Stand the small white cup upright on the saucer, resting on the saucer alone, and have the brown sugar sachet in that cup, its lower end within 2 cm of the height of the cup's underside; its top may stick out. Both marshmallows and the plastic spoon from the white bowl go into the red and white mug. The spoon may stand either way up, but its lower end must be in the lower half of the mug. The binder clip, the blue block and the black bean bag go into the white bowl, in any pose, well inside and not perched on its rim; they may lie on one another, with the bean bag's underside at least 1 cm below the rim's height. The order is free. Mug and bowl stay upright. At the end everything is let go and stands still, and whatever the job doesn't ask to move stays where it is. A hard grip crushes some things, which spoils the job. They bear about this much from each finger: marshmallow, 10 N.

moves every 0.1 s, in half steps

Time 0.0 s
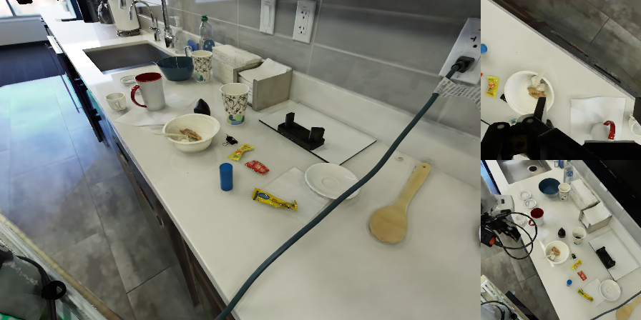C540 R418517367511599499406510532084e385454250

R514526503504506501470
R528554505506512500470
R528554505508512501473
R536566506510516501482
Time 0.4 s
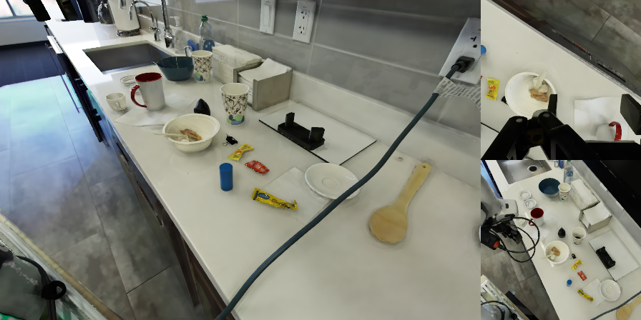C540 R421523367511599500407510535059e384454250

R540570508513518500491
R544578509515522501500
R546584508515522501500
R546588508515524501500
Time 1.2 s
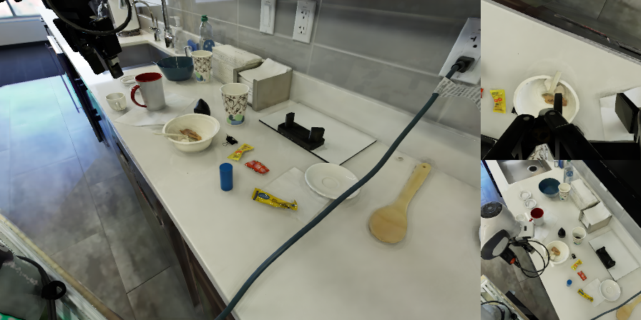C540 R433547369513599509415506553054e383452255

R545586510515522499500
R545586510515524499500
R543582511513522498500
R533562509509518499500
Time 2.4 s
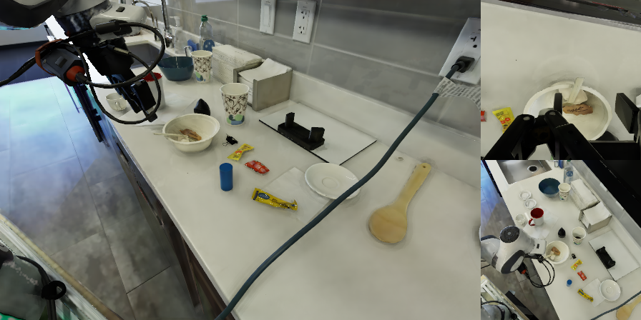C540 R445570371516597517427500568054e389446271

R516518503503506497500
R516518503503506497500
R514512503501504496500
R510508501
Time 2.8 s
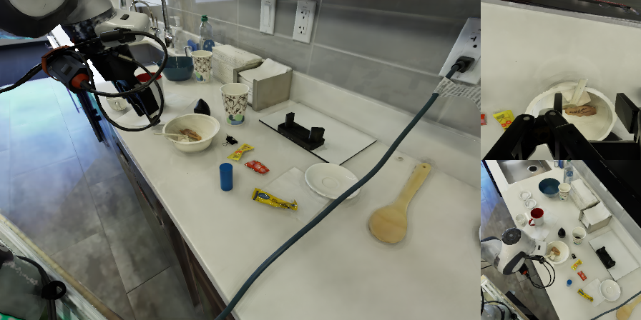C540 R446572372516597518428499569054e391445274

R508504503
R508500503
R508498503
R508498503
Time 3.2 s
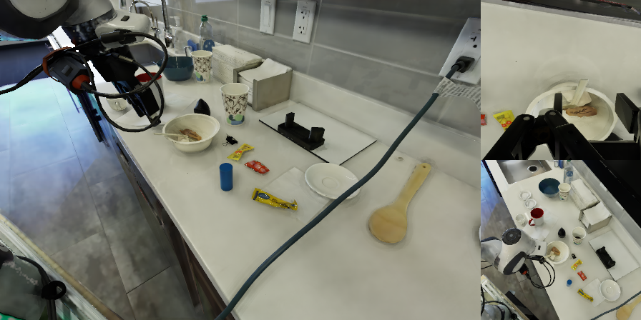C540 R446573372517597518428500569054e391445274

R506500502
hold
hold
hold
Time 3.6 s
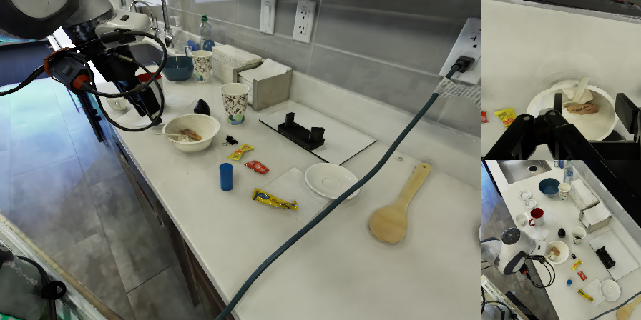C540 R447573372518597518428501570054e390445275

hold
hold
hold
R502522505500506500479
R504540512502512501479
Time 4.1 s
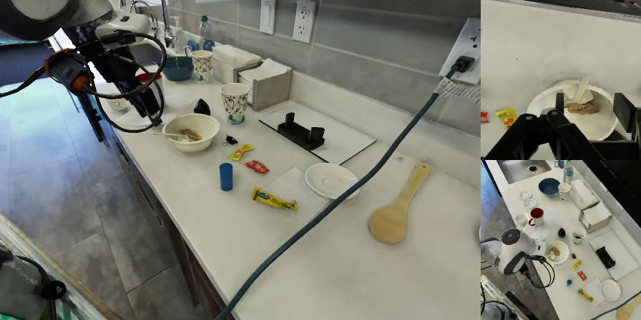C540 R447573372519597518429501571046e391445276

R504544512500512500482
R506548513499508502491
R506546513
R508540513
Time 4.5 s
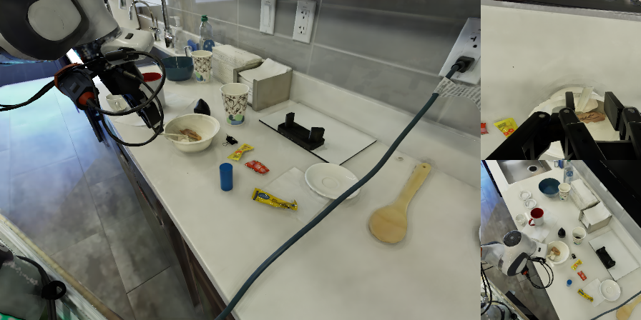C540 R447580373520596518432501573032e394444284

R508534513
R508528513
R507522515
R509518516
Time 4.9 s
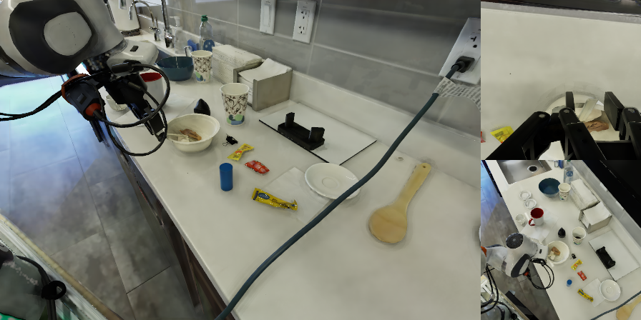C540 R448585373520596517432501574032e398444289

R509516516
R509516516
R507512515
R508508513
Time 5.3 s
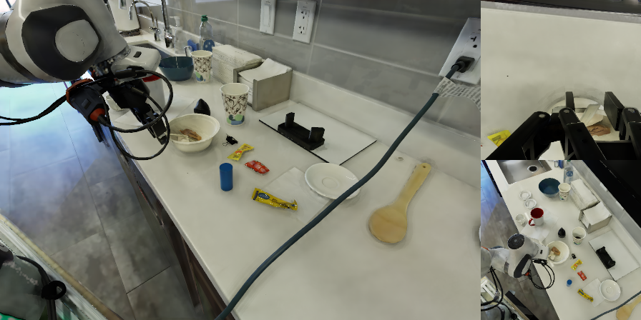C540 R448587374520597517432500574032e400444292

R506502513
R506498513
R507496511
R507496511
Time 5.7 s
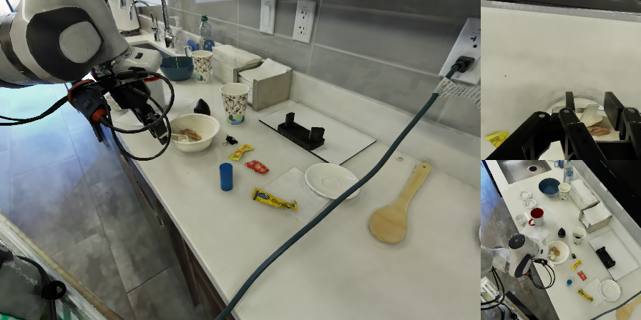C540 R448588374519597518432500574032e401444293

R506498508
R505500504
hold
hold
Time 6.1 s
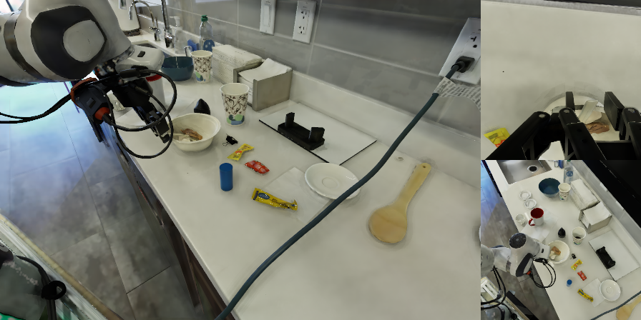C540 R449587376519596518432500574032e402444294

hold
hold
hold
hold
hold
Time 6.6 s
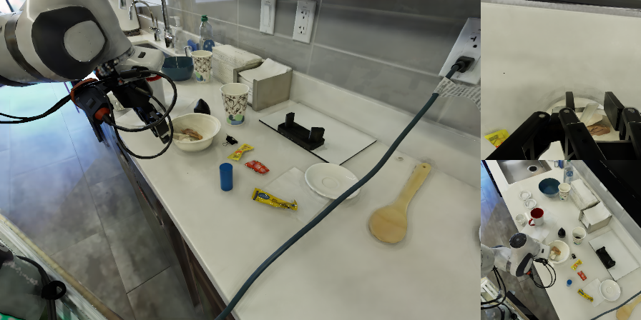C540 R449588375519597517432500574032e402444294

hold
hold
R500498500500500500467
R500498500500500500467
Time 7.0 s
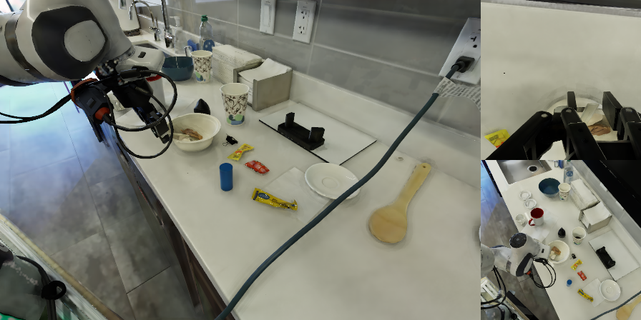C540 R449588375519597517433500574029e402444294

R500498500500500500471
R500498500500500500479
R500498500500500500488
R498498499500500500490
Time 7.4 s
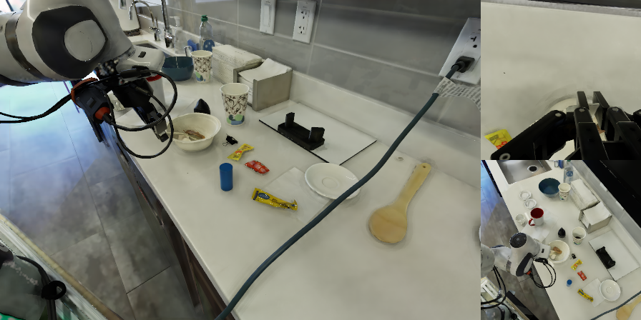C540 R449588375519597517433500574009e402444294

R498498499501500498491
R498498499501500498492
hold
hold
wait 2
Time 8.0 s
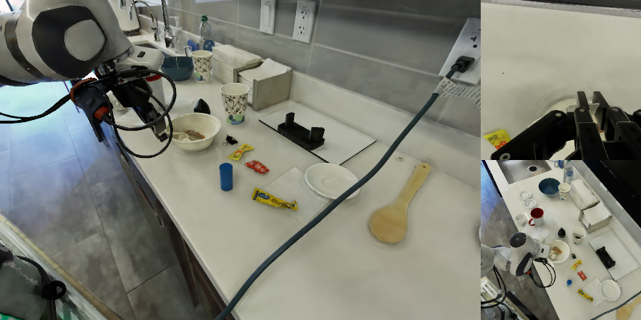C540 R449588375519597517432500574009e402444294

hold
hold
hold
hold
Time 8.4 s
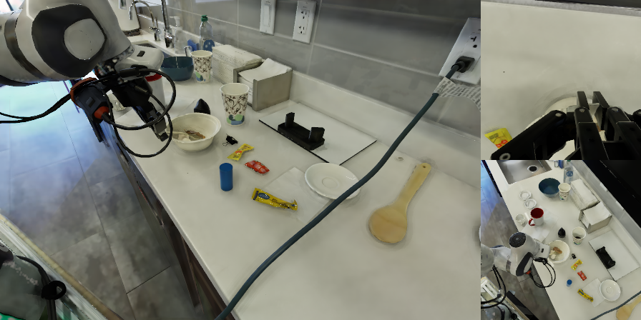C540 R449587376520597517433501574009e402444294

R505486504490500511492
R512470508479498522492
R516456520471498534492
R518446534469496540492
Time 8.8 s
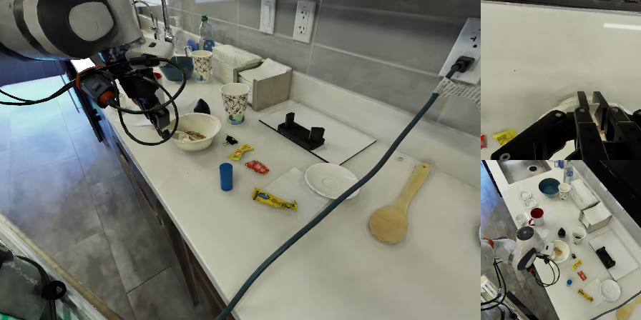C540 R451585374514599509434503575009e402444292

R518448540468496544492
R519456543467496546492
R520452547468496548492
R520446552468496550492
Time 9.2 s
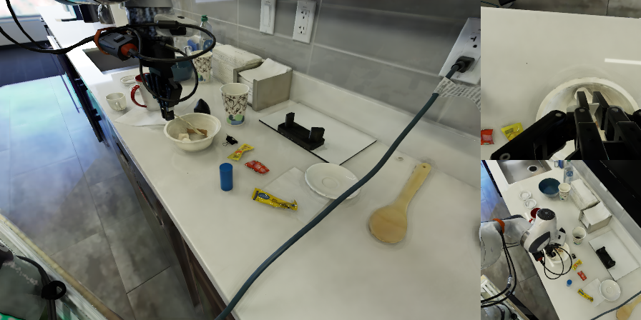C540 R455572377496599489433505574009e407444295

R520422558468496550492
R521402562470496549492
R491408586477488541492
R463422606484478535492
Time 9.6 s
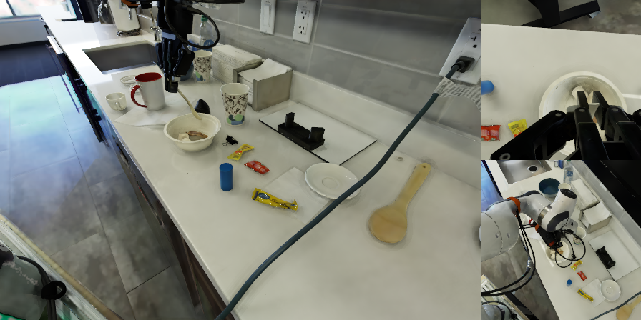C540 R458558381481595475433506574009e415446302

R440452612491472526492
R425474612495470520492
R423486605499470516492
R428490596497470514492
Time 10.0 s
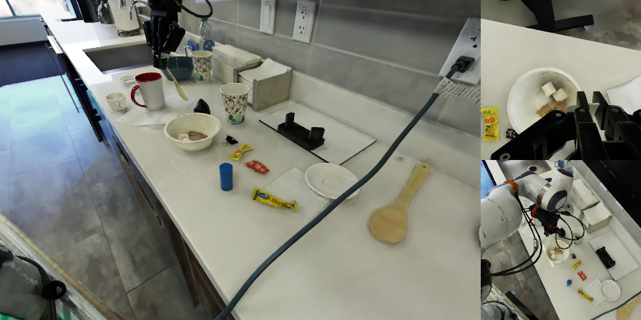C540 R449549396479593469423504563009e419449311

R432488591498472512492
R437488588499472510492
R439490589497470509492
R439490589497470508492
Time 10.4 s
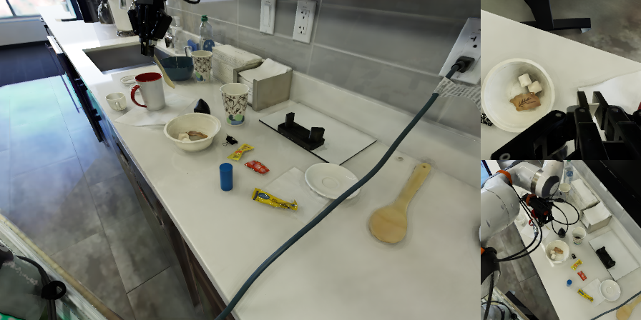C540 R439545406482593467416503554008e419452317

R437492588497470508492
R437492590497470508492
R437494588495470509492
R441496585495472509492
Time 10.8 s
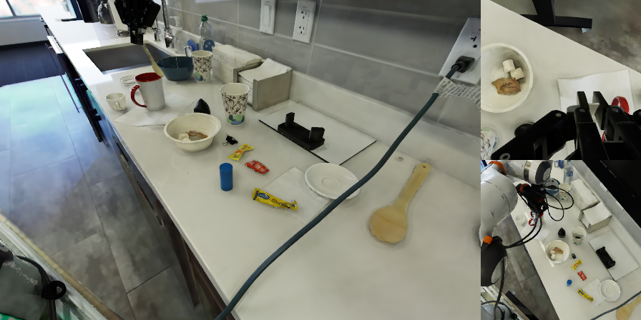C540 R430540417487593465410503542008e420456324

R454502571495478509492
R460512565497480509492
R466518556497482508492
R468522550497484508492
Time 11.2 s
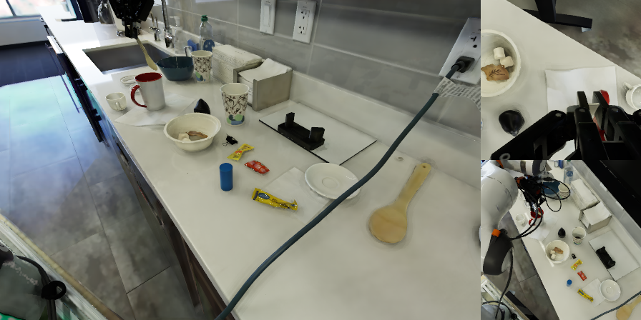C540 R425539424489593464407503536008e420460331

R470522544495484507492
R472522539495484509492
R475522536495486509492
R475524534497486508492
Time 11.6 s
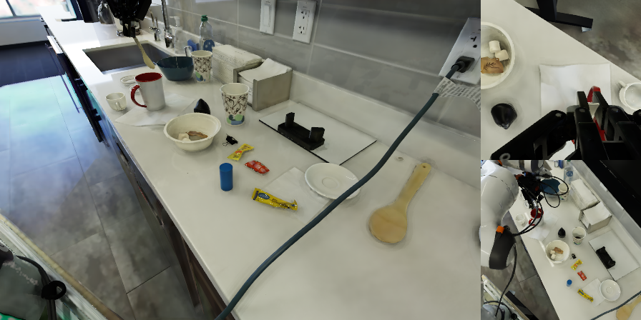C540 R423539428490593463406503533008e420463335

R476524532497486508492
R475522529497486508492
R476522526495486507492
R482522521495488507492
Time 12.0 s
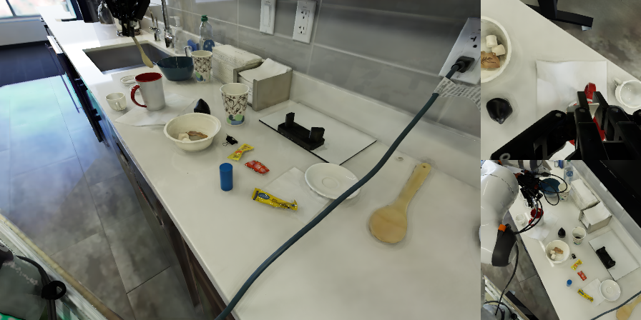C540 R421539430491593463405503530008e420465337

R486522516495490507492
R487522514497490509492
R487522512497490508492
R488520511497492508492
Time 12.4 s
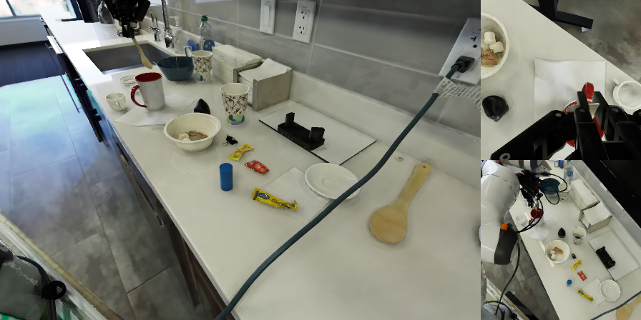C540 R420541431491592462404502528008e420466339

R491514507498496506492
R494506504
hold
R500494500
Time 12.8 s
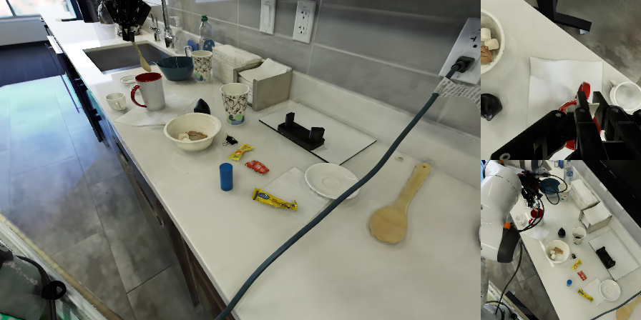C540 R419543432490592461403500526008e420468341

R501494498
R499496497
R498498495
R498500495
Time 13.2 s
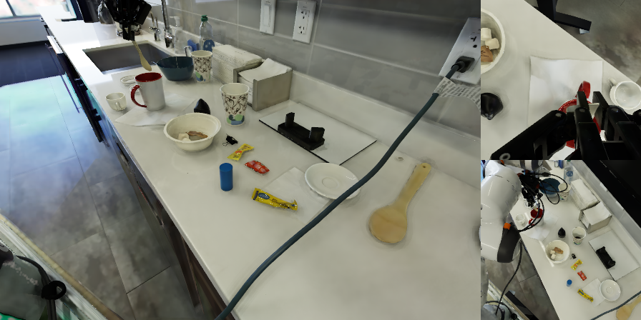C540 R419542432490592462403500526008e420468341

R498500495
R499500496
R499498496
R499498496
R499500496
R499500496
R499500496
R499500496
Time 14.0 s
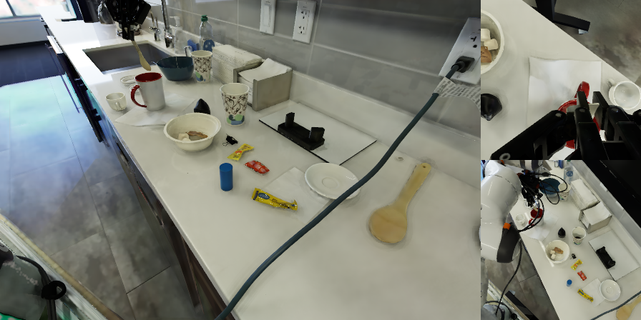C540 R419542432489592462404500526008e420468341

R499500496
hold
hold
hold
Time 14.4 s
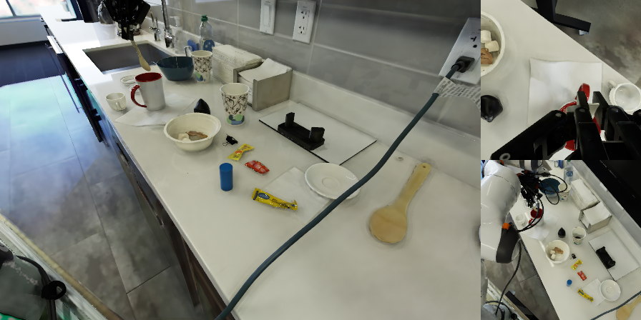C540 R419542431489592461404500526008e420468340

hold
R501502503
R501502504
R501532509
R504562514
R502562511
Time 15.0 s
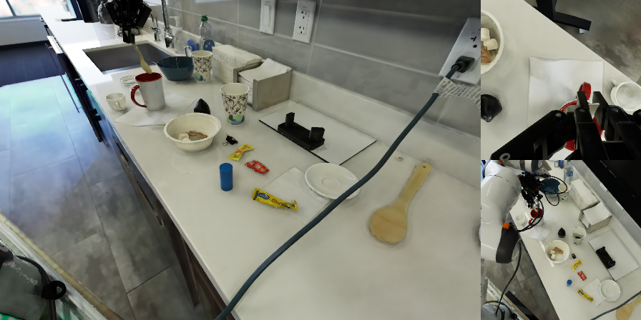C540 R419545432490592462404500527008e420468340

R503576516
R504584520
R505588523
R504570520
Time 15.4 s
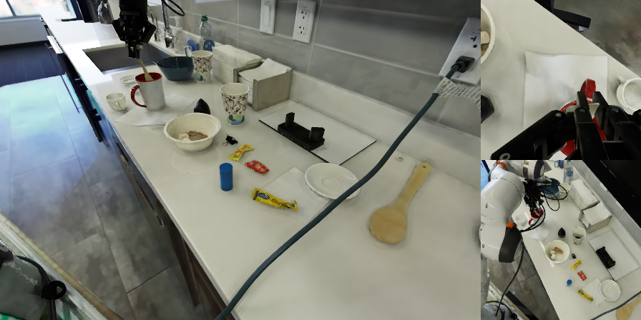C540 R420556433488592462404499527008e421470342

R504564520
R505554521
R505548521
R506546519
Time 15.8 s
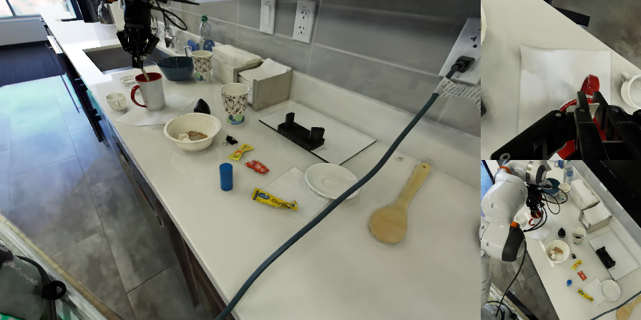C540 R420563434487591461404499528008e422472344

R507538517
R507534515
R507532515499496496492
R507530515499496496492
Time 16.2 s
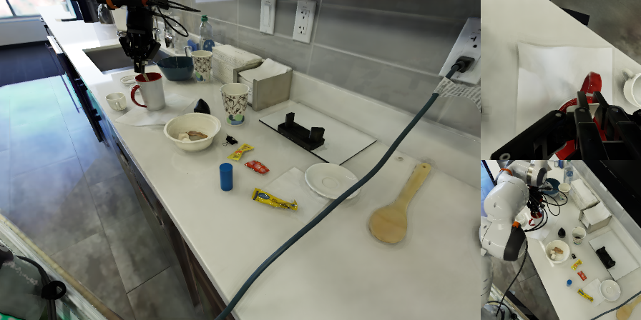C540 R420566434487591461404498528008e422474345

R507532517499496496492
R509532518502496494492
R509528518502496494492
R509522516502496494492
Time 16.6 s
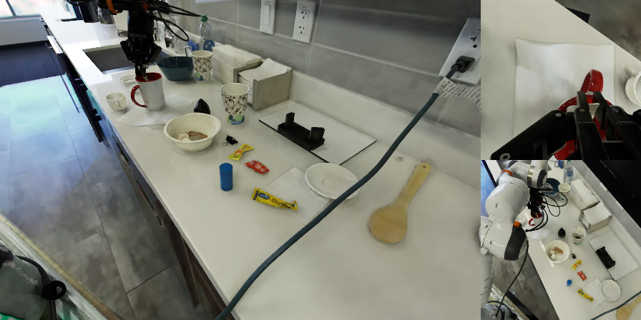C540 R420569435487591461404498528008e422475346

R508516513499496496492
R509514512499496496492
R509512512499496496492
R509512512499496496492
